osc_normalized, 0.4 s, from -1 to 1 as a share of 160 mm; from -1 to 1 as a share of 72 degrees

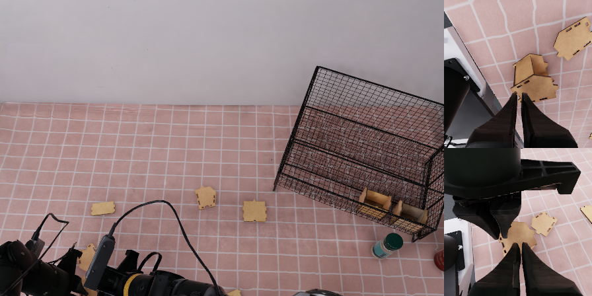R 148 247 107, 17 68 -72, 96 -27 -3, 4. L 131 292 90, -8 -27 -96, 96 -26 -1, 4. Camera 18 8 939, 47 0 -88, 0 -100 1

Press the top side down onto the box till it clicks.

[0.009, 0.010, -0.021, 0.000, 0.000, 0.000, 0.93, 0.002, -0.001, 0.001, 0.001, -0.002, 0.001, 0.94]
